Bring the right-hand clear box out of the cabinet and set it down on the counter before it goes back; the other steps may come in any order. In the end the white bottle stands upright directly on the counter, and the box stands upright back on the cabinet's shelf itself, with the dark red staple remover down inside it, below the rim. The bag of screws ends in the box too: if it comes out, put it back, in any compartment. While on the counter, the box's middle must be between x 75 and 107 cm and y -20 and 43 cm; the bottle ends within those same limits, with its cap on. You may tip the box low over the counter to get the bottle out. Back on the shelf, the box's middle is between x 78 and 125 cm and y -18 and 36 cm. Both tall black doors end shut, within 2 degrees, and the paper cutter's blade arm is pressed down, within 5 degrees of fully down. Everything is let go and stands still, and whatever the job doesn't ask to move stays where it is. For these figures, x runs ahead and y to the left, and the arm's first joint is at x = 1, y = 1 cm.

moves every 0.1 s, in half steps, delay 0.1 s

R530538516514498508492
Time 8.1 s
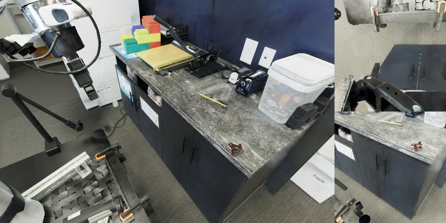C542 R448572348525595482454528584089e350494274

R561576531529496518492
R584610543540494527486
R596630546545494533492
R601634549547494534486
R604634553545494533492
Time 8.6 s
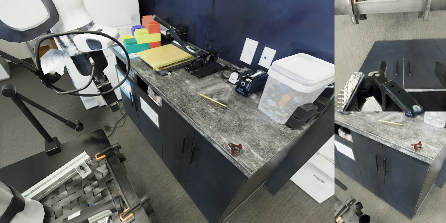C542 R461588355513599506449502586072e364488280

R603632558545492533486
R604630563545492530492
R611626567543492529486
R618626567541492525493
R628628566531494515490
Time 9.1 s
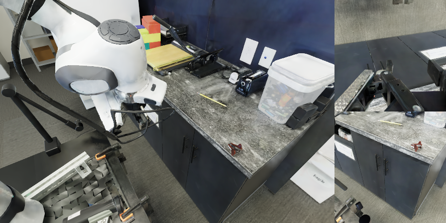C542 R477612363492593536450465579049e397483295

R631632566522494507500
R627634568505494492495
R625634571494496482500
R625634571483500471500
R622634572477502465500
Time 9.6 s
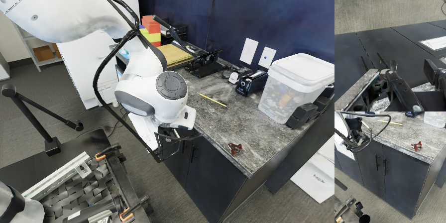C542 R498635371495592539447464577045e422495318

R621636571474502462500
R623638567474502462500
R626638562474504462500
R630638560472506461500
R599600545480506471500
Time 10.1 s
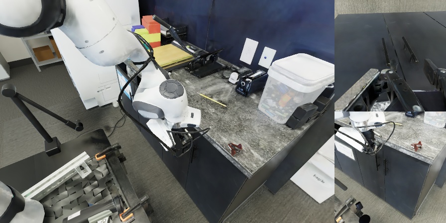C542 R517659381517596523443491582045e434513337

R569562529488504481500
R546524517495502490500
R535498508499500494500
R528486504
R518486504
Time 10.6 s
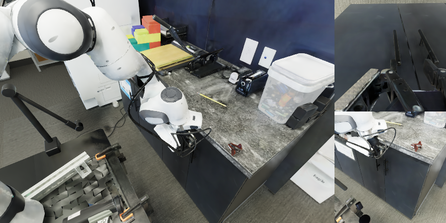C542 R525668385525595518443499582045e437526346

R508492503
hold
R494502501
R493502500
R493502500
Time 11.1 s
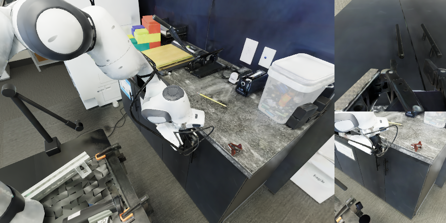C542 R527667385525595518444500583045e438526346

R493502500
R496502500
hold
hold
hold
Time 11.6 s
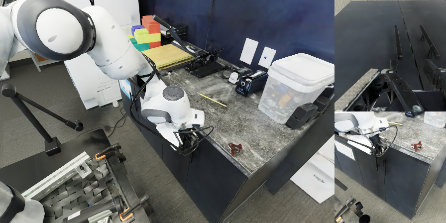C542 R526667385525595518443499582045e438528347

R522532507496500502493
R543566518493500507493
R553588524494500506493
R557602526
R548604525
R540600523
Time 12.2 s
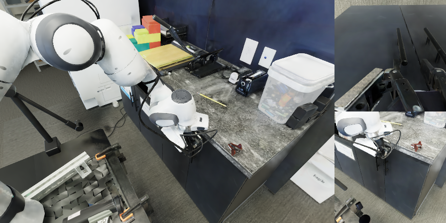C542 R530678387521597514443500582036e440536350

R533570518
R529542514
R525518513
R521506511
R517502511504502500464
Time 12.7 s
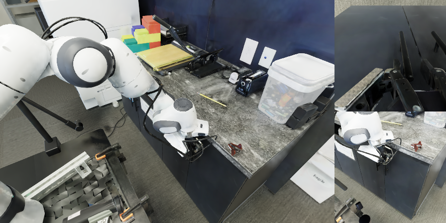C542 R533687388521597513443501582036e442546352

R514504508504502500464
R508506505503502502467
R503508502502500501476
R501506503502500501486
R500506504502500501488
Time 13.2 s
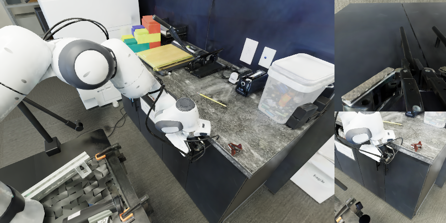C542 R535687389521597514444500583012e444547350

R500506504502500501488
R500506504502500501488
R500506504
R500506504
R500506504
R500506504
R488506493502494501490
R477506483499486502490
R465506469499478502490
R452506456499472502490
R434506433496462502490
R420506412493454503490
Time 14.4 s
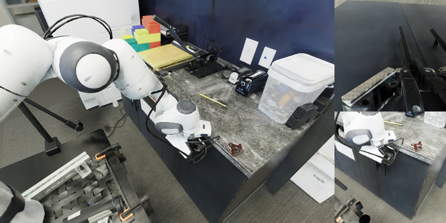C542 R533687388519596519435498576012e447544345

R413506391491448504490
R409506374489442503490
R410506354487436501490
R413506337486432500490
R425506326484430499490
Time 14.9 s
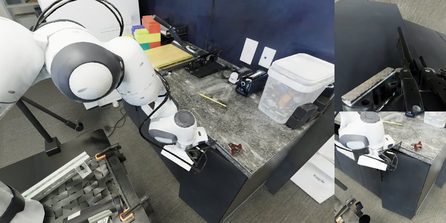C542 R521687374509597523414496550013e454535331

R434506319485430498490
R454506318484432495490
R470506318485432493490
R483506324487434494490
R493506330489436495490
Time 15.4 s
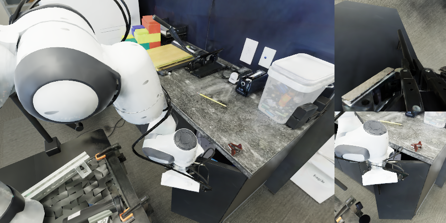C542 R511687348499598520401497510013e459527314

R503506356490448494490
R510506381493458493490
R513506419493472493523
R512506446493482493523
R511506467494490494523
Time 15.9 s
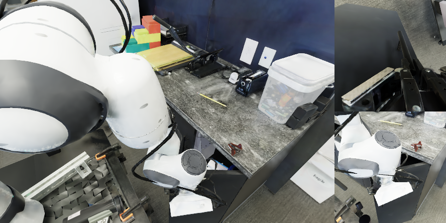C542 R512687330495598517401498485022e460525303

R503504483496494495514
R497504493498494496505
R495504492498496496500
R495504492498496496500
R495504492498496496500
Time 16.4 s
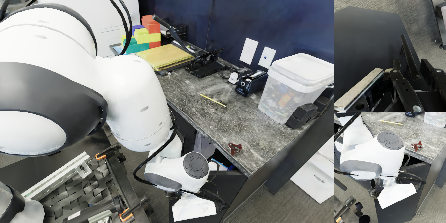C542 R513687328496598517401498484036e461525302

R497502493
R494502494
R493500496
R493498496
R494496499
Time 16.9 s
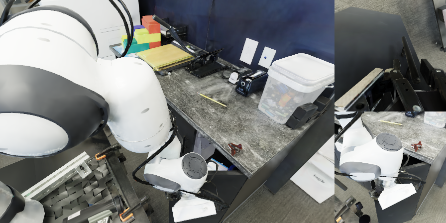C542 R512688328497599516402500482036e461526302

R496496500
R497496501
R499494502
R499494502
R500494500
R500494500
R500494500
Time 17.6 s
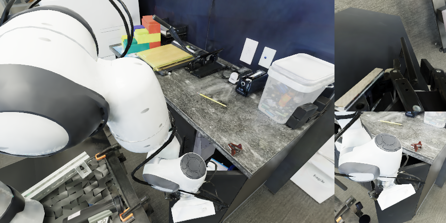C542 R512688327497599516402500482036e460525303

R498464499
R497436498
R496402500499514502500
R492378502498524503500
R485356509497542505500
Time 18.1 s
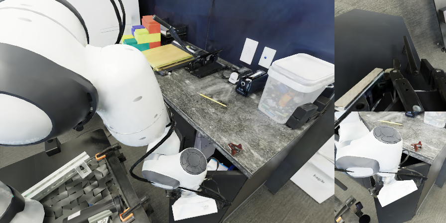C542 R514678327500599515401502486036e455518304

R480342516496556507500
R476356542499564506500
R471374565500568504500
R467416605502564504500
R465456631505560503500
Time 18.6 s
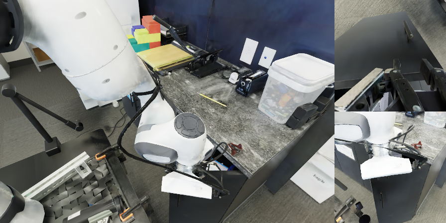C542 R514653336506599513403503524036e440503311

R467488654506556501500
R475506661507554500500
R486516666507552497500
R496522668508552495500
R509530666508552495500
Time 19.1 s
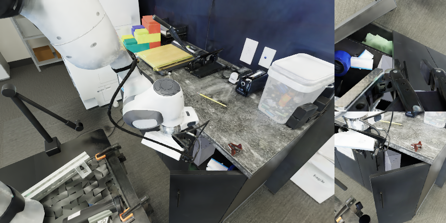C542 R505649367511598515416501554036e431501324

R516538666509550496500
R535558647507546497500
R549576630505540496500
R572602599503532495500
R589624577502528497500
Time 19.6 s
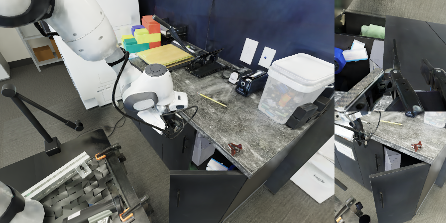C542 R506653394517597517433499574036e430511339

R598640562500524496500
R603648555499522497500
R587642550499516497500
R570636544501510498500
R550624536502506501500
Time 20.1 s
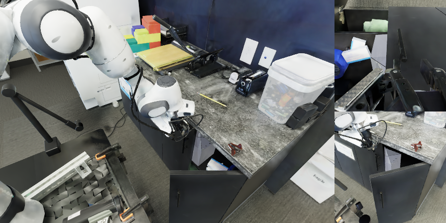C542 R518673402521597514442501581036e436530350

R541616528
R532588520
R525562513
R519542512
R513530510
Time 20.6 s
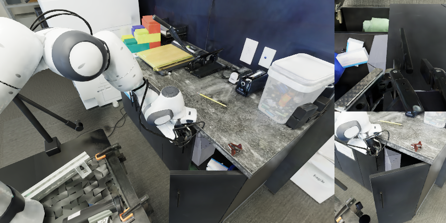C542 R522684404522597514442502582036e439543353

R509528508503504502464
R507530504502504504464
R503530502502502504467
R504524500501502503477
R502514501501500503487
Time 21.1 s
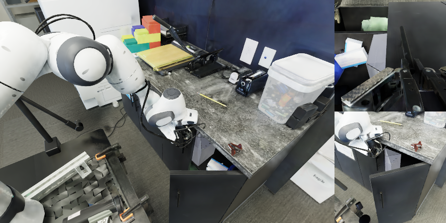C542 R523686405522597515444500583012e440545353

R502510501499500502488
R502510501499500502488
R502510501499500502488
R502510501
R502510501
R502510501
R502510501
R485510493499504502490
R469510485498506503490
R440510475497514505490
R412510464496522507490
R372510455495528508490
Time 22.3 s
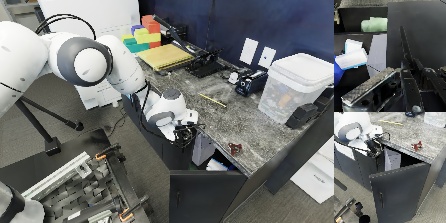C542 R522686405522596515448499585012e439544353

R339510449493532512490
R319510453492532514490
R305510461490530515490
R318510471490524515490
R335510481492518514490
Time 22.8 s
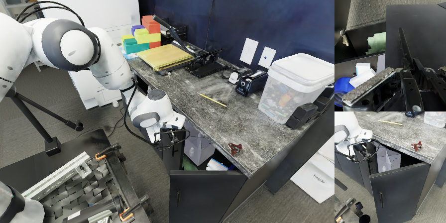C542 R503686398521597509467498595012e431537357

R372508490493510512524
R405508497495504508524
R427480499496500507523
R449444491495500504514
R469402485495496504500
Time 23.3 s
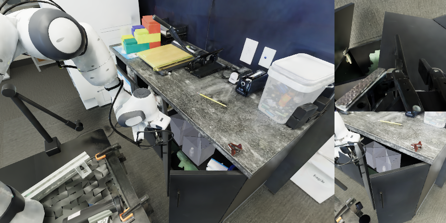C542 R489687400517598506471499596036e423532359

R479370480494490506500
R489340484494480510491
R496322483493470515491
R509328478494458517485
R521340471494450520492
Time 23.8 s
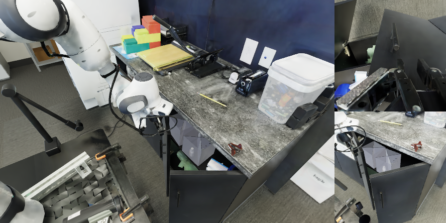C542 R493665403514599506460500592025e420520354

R545384469498438522483
R570422471502428523490
R581474480506420520485
R582514490508416517493
R554560501506416509492
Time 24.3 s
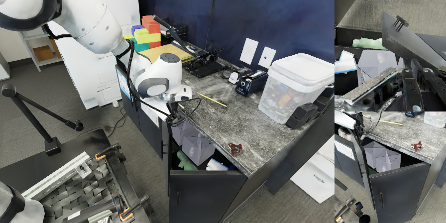C542 R506651400498599512426490566003e429514343

R526598511503418502500
R497606517501430498500
R478600519499442497500
R473562516500462496500
R472528511500476496500
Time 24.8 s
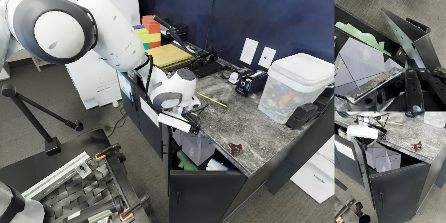C542 R507668401491599512406488532000e441524341

R467502503500486496500
R458496495499490497500
R445496487499488497500
R433496479499486497500
R413496476500480496500
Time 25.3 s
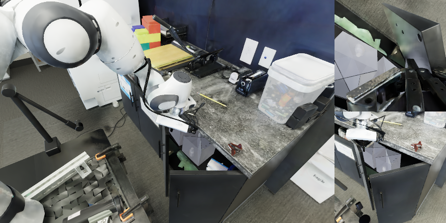C542 R504668404492599514405488527000e441524342

R400496475500476496500
R388496475502474497500
R381496475501472498500
R375496478502468497500
R373496480502466497500
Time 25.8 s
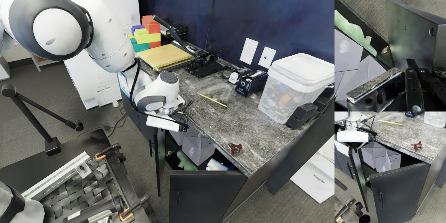C542 R489668405491598516402489514000e438520341

R376496484502466497500
R382498485502468497500
R390498488502468497500
R396498489500468496500
R400496490500470496500
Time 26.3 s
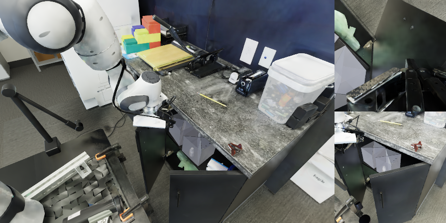C542 R471668410489598519401490497000e435516341

R404494492501470494500
R428492483499476494500
R450492474498482496500
R474492467496488495500
R486490465496492495500
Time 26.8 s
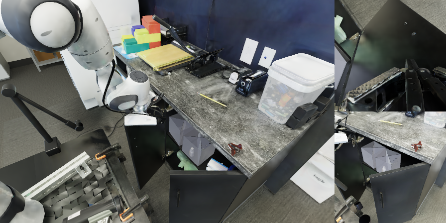C542 R460669413487597519401490486000e433515341

R490490468497492493500
R490488468497492493500
R490488470496494495500
R492490476
R495492485
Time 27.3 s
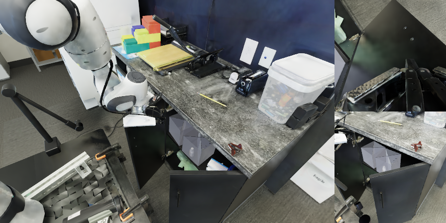C542 R459668410488598518402492483000e433514341

R497496493
hold
R500504504
R500506504
R501506506
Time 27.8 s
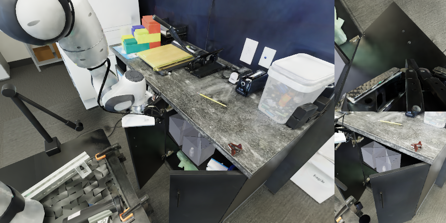C542 R459667408489598517402492482000e431512340

R502504504
R502504504
R502504504
R501504506
R501504506
R539506482502488497521
R577508461503474492521
R611510440505462489540
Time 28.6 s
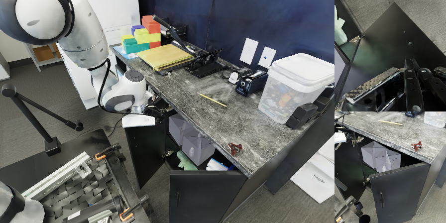C542 R462667407490598517402494479012e433512338

R631510426505456489530
R635512424505454489540
R627512429504452490533
R615520440504452490540
R606526451504454490533
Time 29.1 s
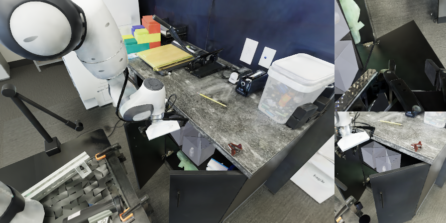C542 R488668391497599516411505454058e443515330

R593552476508462486530
R583576495515470483521
R573608522521480478512
R566634541527486472500
R565644555528492470500
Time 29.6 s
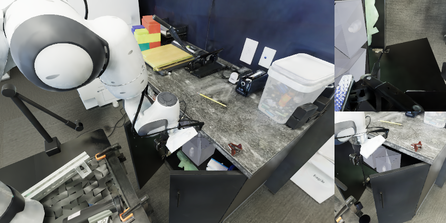C542 R504679387507597522422520441089e453528326

R566644560530494471500
R571626563529496473500
R579608562528498475500
R587592561526500474500
R588582562526500474500
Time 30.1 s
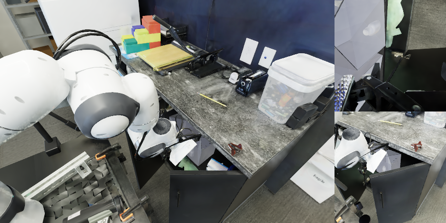C542 R513702396522590536429541443089e462554327

R569556548519500481500
R549536531513502487500
R534516517509502494500
R526504511506500494500
R519498507505500496500
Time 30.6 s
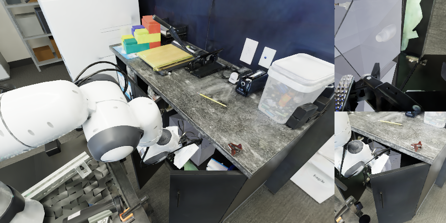C542 R520709401529586542432549446089e463569327

R514498504
R509502501
R504504498
R502504497
hold
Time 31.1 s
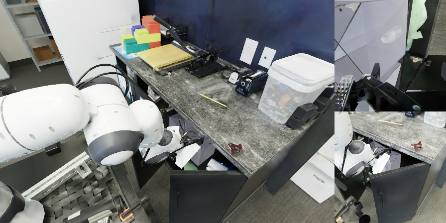C542 R522709402530585543432551447089e463570326

hold
hold
hold
hold
hold
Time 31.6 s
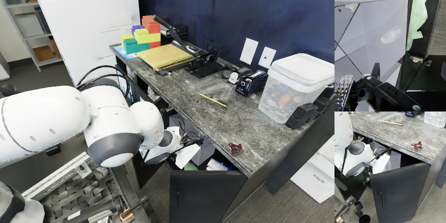C542 R521709402530585544432551447089e463571325

hold
R517502506501498498500
R535504515
R548510521502496497500
R552518523504498498500
R546528521503498499494
R537536521501498503494
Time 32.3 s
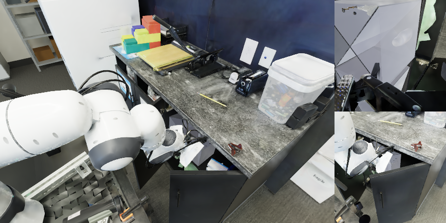C542 R529708405533583546435555447088e462575325

R532542520501500503490
R528542522
R520532517
R513524513
R496516502496498507500
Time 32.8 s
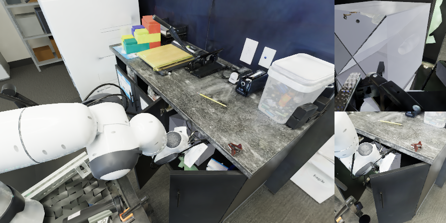C542 R533713407533582547435556448078e461583325

R481510493491498511500
R469504485489498514500
R463500477488498516500
R459498472485498517491
R453496466484500518491
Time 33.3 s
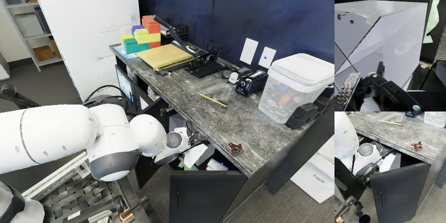C542 R532714407531584546435553446077e461583325

R454500464483500520479
R451510462482502522487
R452514463483502520475
R455516462483502520486
R461512468487502518460
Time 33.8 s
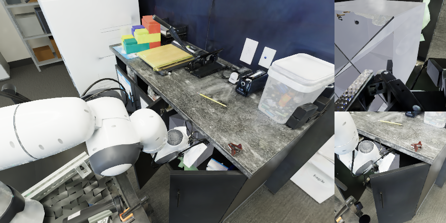C542 R528714404526587542433547443046e462579325

R468508473489504514460
R474502477490504513460
R478500479491504511465
R481498481491504511475
R481496481491504511484
